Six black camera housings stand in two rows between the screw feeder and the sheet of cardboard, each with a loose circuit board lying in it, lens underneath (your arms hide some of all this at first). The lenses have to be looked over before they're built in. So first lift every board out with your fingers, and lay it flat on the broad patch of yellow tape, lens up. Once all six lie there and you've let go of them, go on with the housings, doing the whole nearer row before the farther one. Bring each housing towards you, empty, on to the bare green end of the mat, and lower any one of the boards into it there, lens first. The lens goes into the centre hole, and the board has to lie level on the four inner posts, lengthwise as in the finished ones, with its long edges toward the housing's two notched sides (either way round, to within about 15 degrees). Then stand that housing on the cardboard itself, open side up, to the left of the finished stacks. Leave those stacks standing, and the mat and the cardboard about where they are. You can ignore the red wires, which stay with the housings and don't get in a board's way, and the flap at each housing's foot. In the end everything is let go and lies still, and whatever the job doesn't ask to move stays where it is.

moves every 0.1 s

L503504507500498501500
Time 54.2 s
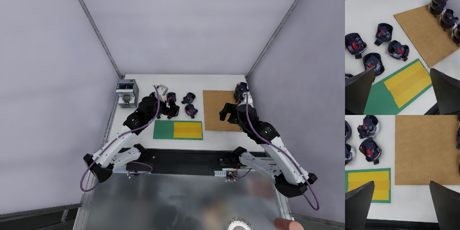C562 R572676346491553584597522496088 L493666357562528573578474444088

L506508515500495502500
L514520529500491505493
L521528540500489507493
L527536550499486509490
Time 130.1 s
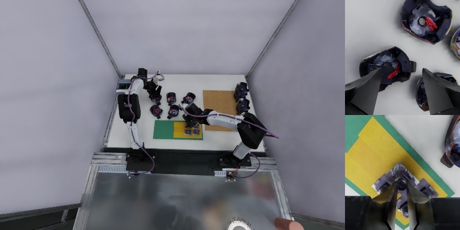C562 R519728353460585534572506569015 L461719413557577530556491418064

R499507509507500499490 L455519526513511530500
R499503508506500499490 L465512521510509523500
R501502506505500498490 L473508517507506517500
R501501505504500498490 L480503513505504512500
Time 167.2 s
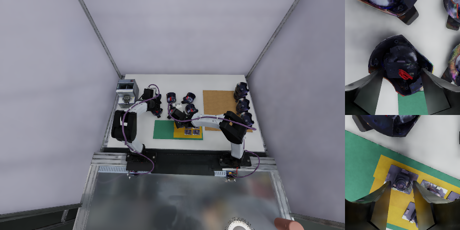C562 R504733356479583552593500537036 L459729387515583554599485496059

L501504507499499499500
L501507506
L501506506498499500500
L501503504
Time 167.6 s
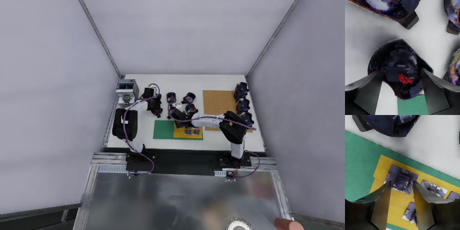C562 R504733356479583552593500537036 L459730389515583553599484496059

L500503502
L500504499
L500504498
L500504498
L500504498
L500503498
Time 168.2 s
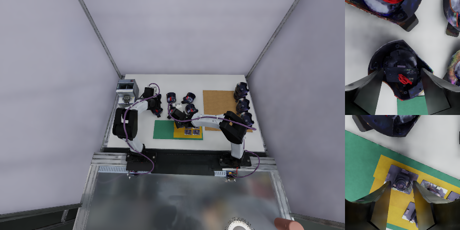C562 R504733356479583552593500537036 L459730389515583554599484497059

L500503498
L500503498
L500503498
L500503498
L500503498
L500503498
L499498497501500500500
L499494495502500499500
L498491494
L498488492504500499500
L498487492504500499500
L498486492504500499500
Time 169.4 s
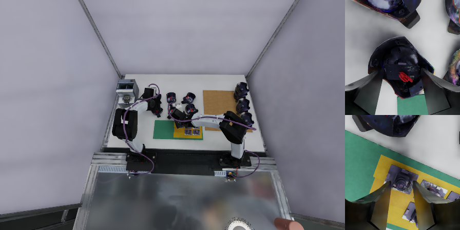C562 R504733356479583552593500537036 L459730388515583554599484498059

L498485496505500499500
L498487497504500499500
L498489496503500499500
L499490497503500499500
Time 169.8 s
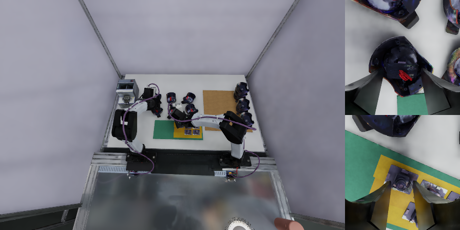C562 R504733356479583552593500537036 L459729388515583554599484498059

L499490497503500499500
L499490497503500499500
L499490497503500499500
L499493498
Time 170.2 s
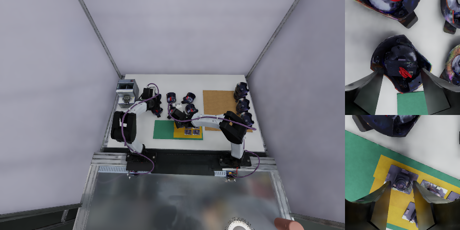C562 R504733356479583552593500537036 L459726387515581557599484497059

L500498498
L500503498
L501504498
L501502500
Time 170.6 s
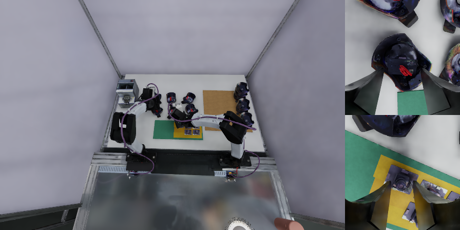C562 R504733356479583552593500537036 L458726387515581557599484498059

hold
hold
L501504503499502500500
L502507504498504500500
L501508505498504500500
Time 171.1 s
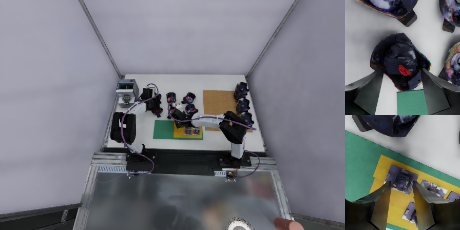C562 R504733356479583552593500537036 L459727387516581556598482497059

L501508507498504500500
L501503508500503501500
L501499508501503501500
L501496509502503501500
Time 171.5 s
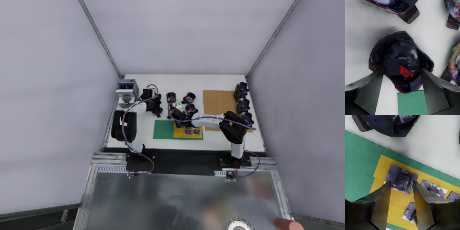C562 R504733356479583552593500537036 L459730386517583553598482497059

L501496509502503501500
L501496509502502501500
L501496508
L501500508
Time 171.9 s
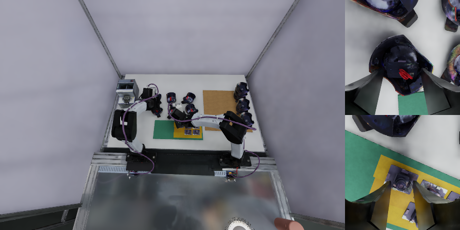C562 R504733356479583552593500537036 L459729388518582554598482495059

L502505507499501501500
L502508506
L502507506
L502503503
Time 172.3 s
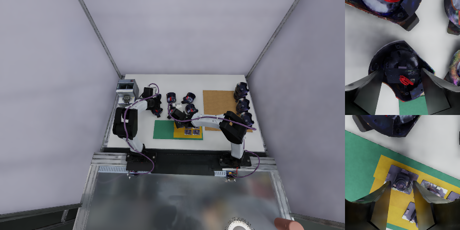C562 R504733356479583552593500537036 L459731389517583552598483494059

L502500502
L502500502
L502500502
L502500502
L501500502
hold
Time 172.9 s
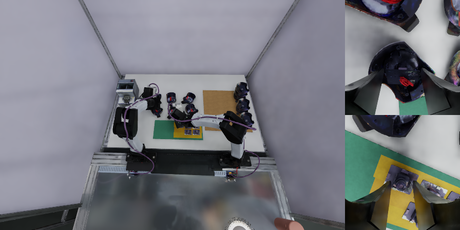C562 R504733356479583552593500537036 L459731389517583553598483494059

hold
hold
hold
hold
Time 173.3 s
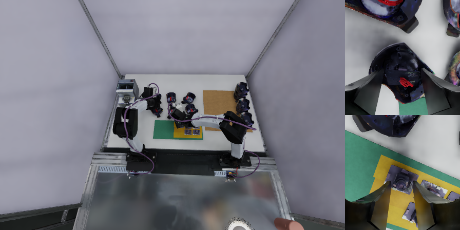C562 R504733356479583552593500537036 L459731390517583553598483494059

hold
R501491500501500501500 L500500499499500500480
R502482499502500503500 L500500499499500500480
R502467498502500505500 L500500499499500500484
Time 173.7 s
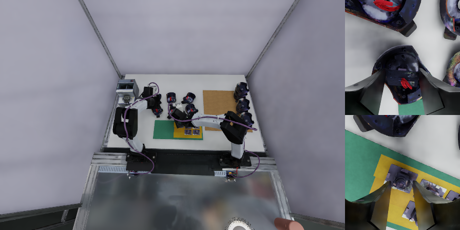C562 R504731356479583552593501537036 L459730391518582555598483494051

R502455496502500506500 L499505494497500501489
R503453496495502510500 L498502497498500501489
R502457496488504513500 L498498501499499500489
R504468497477507519500 L497497503
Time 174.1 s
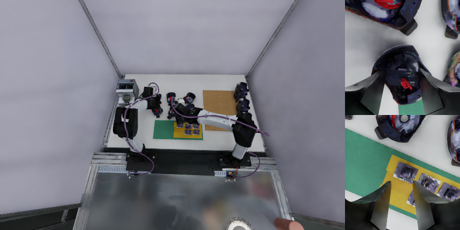C562 R504715357470580552593512535036 L459730391518583554598483494051

R509478498469510523500 L498495505501499500490
R510485496464512526507 L499495504
R508485493462512529507 L499495504
R503480491462511531508 L499495504
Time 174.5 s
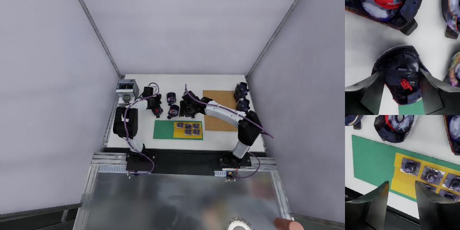C562 R509709361459584535591539512042 L459731391518583553598483494051

R501475492463510533500 L499495504
R500472494464510534505 L499495504
R499470495464511535500 L499495504
R500469495464510535505 L499487504504499500490
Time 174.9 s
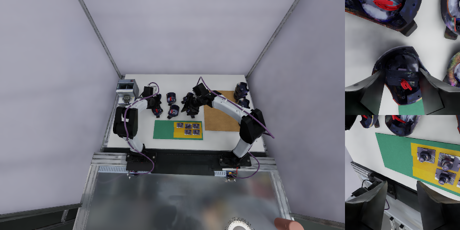C562 R512703364440578518576562482048 L459730391518582554598483494051

R500469495464510535500 L499479502506499499490
R501471495465510535505 L499468501509500499490
R503474496465510535500 L499456500513500498490
R503479494469508531500 L501450500516501496490
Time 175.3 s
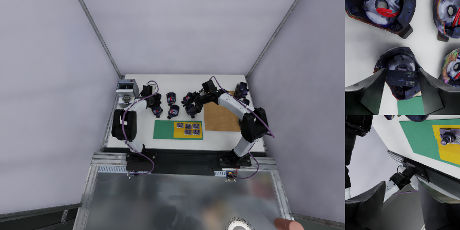C562 R515696366423563508552570451053 L460722392519578560598482493051

R503479496473507528500 L503450498516502496490
R501482495480504522500 L516458488517507492490
R500484494484502518500 L528465479518513488490
R500489493489500514500 L546468467521521483490
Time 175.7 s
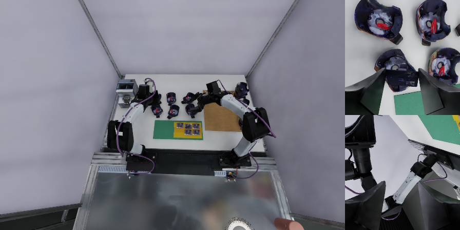C562 R516693368414551506535567434053 L462709390525565571597478486051

R501493493491499511500 L559464462525527480490
R501497492494498508500 L568459459528531477490
R501499492495497507500 L570455459530532476490
R501500492496497506500 L569454458530532475490
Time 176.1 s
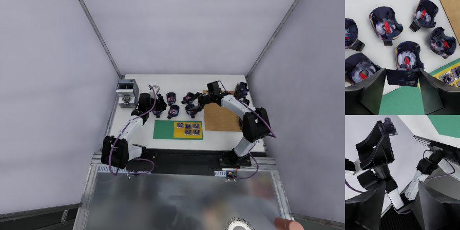C562 R516691368412547505531566431053 L478700379554541574584469456051

R502501491497496505500 L568453457530531475490
R502501492497497504500 L562456458528529476490
R501499495499497503500 L556458459526527477490
R500499497499498502500 L545464465522523481490
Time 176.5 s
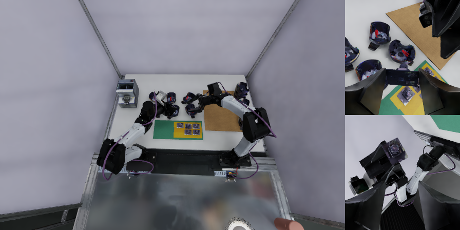C562 R516691366410544502530565430053 L496691368577512562562468429051

R500499498 L536470469518519484490
L526481476512514488490
L518491480508511492490
L512497484505508494490
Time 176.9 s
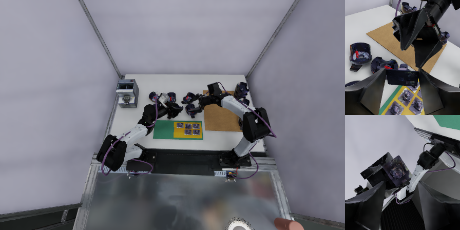C562 R516691366410543501530565430053 L504685364585496553550472418051

L508501486503506496490
L505504487501505497490
L503506488500504498490
L502507489499504499490
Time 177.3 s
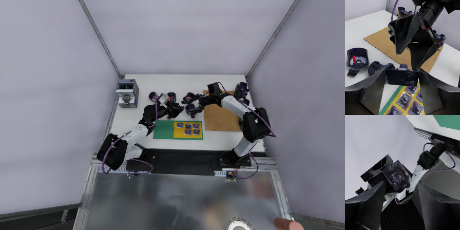C562 R516691366410543501530565430053 L505683363586493551548473416051

L502508490499503500490
L502509490499503500490
L502507491499503500490
L502503494
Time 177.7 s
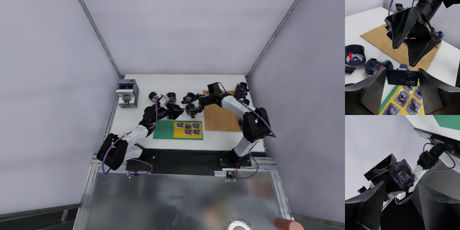C562 R516691366410543501530565430053 L505686361587494549546472416051

L501499497
hold
hold
hold
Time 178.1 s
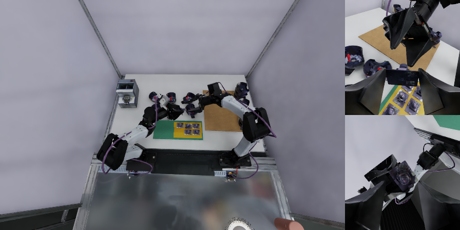C562 R516691366410543501530565430053 L506685361587493548545472415051

hold
R495501497501501500500
R491501494501502501500
R486501491501500501500
R482498490501498501500
R481495492502497502500
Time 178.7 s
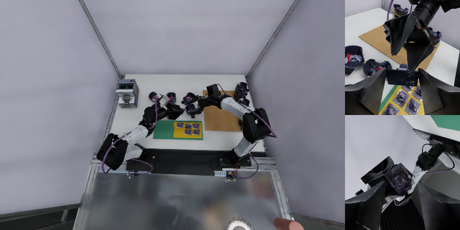C562 R514693363410544500531564430053 L506685361587493548545472415051

R483495494502497502500
R489495498
R491496500
R492496500
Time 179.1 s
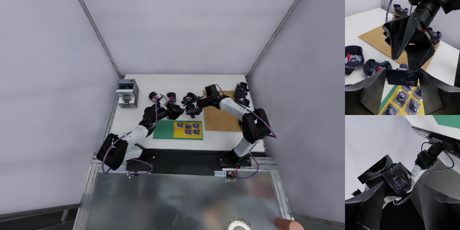C562 R513692362410543499532565430053 L506685361587493548545472415051

R493496500
R493496500
R493496500
R493497500
R495498501
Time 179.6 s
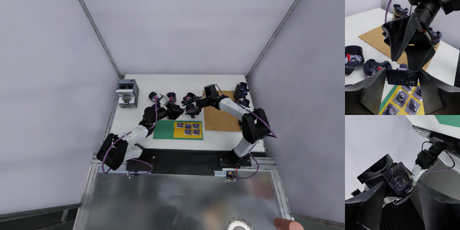C562 R511692362409543499531565431053 L506685361587493548545472415051

R498498502
R500499502
hold
hold
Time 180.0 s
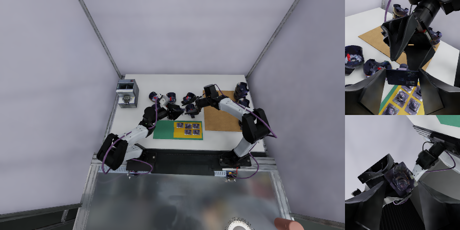C562 R511692362409542499531566431053 L506685361587493548545472415051

R500500501500500500460
R500500501500500500460
R500500501500500500463
R500500501500500500490
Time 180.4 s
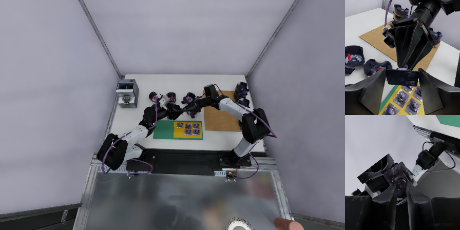C562 R511692362409542499531566431015 L505685361587493549545472415051

R500500501500500500492
R500500501500500500492
R500500501500500500492
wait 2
L500501500500500500515
L500501500500500500515
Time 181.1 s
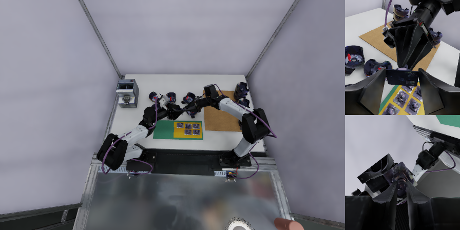C562 R511691362409542499531566431015 L505685361587493549545472415057

L500501500500500500513
hold
R501503499
R501503499
R501503499
R506505499500499498490 L492502497498500501500
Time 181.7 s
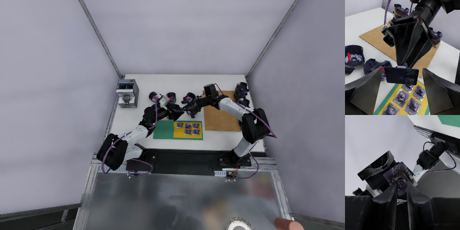C562 R511691362409542500531566432015 L505685361587493549545472415064

R512507499501498497490 L483505494497500501500
R510512495508492493490 L472514500489493504500
R507516492515487489490 L465520508482485506500
R501519488524480486490 L464529517473478508505
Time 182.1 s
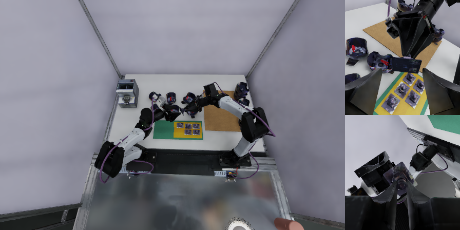C562 R512693363412547498538569439015 L499687359585498553550468419065

R498524483529476483490 L463537522466473510505
R496527479532473481490 L462539529463469511507
R496529476533471480490 L460533532464467512500
R498529478533471479490 L459528532466466511505
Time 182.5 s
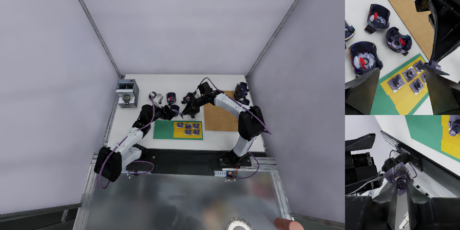C562 R509698358421561493560575473015 L490697365569526568570453447072

R499529481534472479490 L458530530465466512500
R500529483534472479490 L458533528464466512505
R500528484535472479490 L457532526464466512500
R500527486535472479490 L457529525465466512505
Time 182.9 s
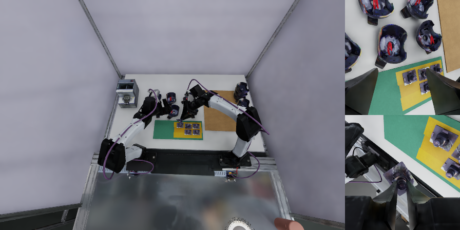C562 R507705352434575495574566514015 L481706372544556570586450486077

R500525489536473479490 L457528523466466512500
R500524491536473479490 L457527522466466512505
R500522493536474480490 L457527520466467512500
R499520493536474480490 L457525519467467512505
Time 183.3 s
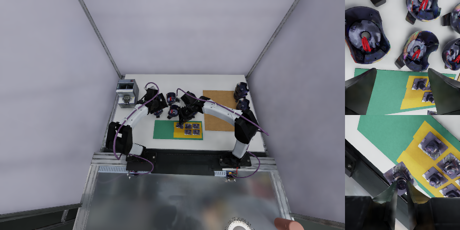C562 R504712347448585504574543552015 L472714380518581556588461526082

R499520494537474481490 L459524517468468512500
R498520495535476483490 L463520514472472511500
R499521495533478485490 L467516511476476510500
R501525499525484491490 L473510506482481509500
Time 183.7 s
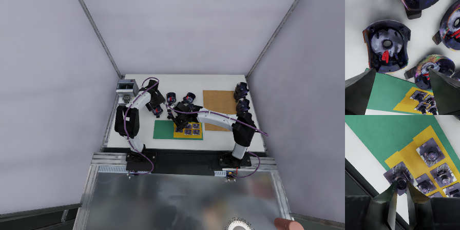C562 R501719341458589517561514578015 L464721387501594535581479554084

R501529503520489496490 L477505504486485507500
R503527506513495499490 L482501502491489506500
R503522507510497501490 L485500502494491505500
R500513506507499502490 L486499502496493504500
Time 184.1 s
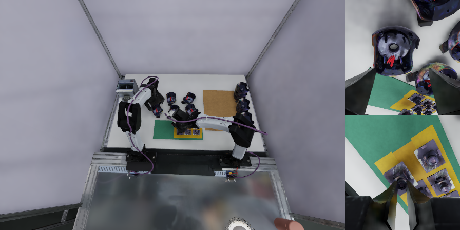C562 R503727341459589523556504583015 L462723388496596527577486562084

R501511504505499501490 L488498502497495504500
R502507502504499500490 L488497503498496504500
R503506502503499499490 L489496503499496504500
R504506501503499499490 L489497503499496504500
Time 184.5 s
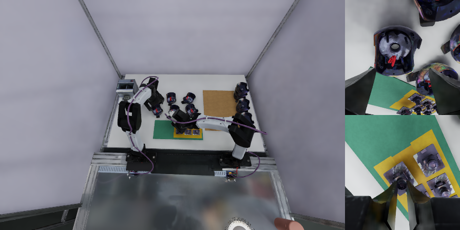C562 R502728342457587524555504583015 L461723387495596526576487563084

R505506500503499498490 L489497503499496504500
R505511500502499497490 L491497503499497503500
R505516500501500496490 L493499501499498502500
R505517499500500495490 L496500499
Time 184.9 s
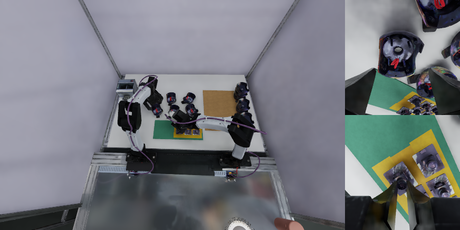C562 R502730342458588524555503583015 L459722388492596526575489565084

R504516499500500496490 L499501498
R503511499500499497490
R502505499
R502503499
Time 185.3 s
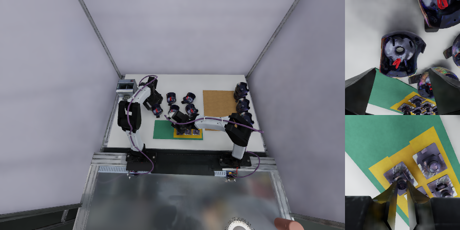C562 R503732342460589524555502583015 L459722388491596525575490566084

R502503499
R502503500
R502503499
R502503499
R502503499
R502503499
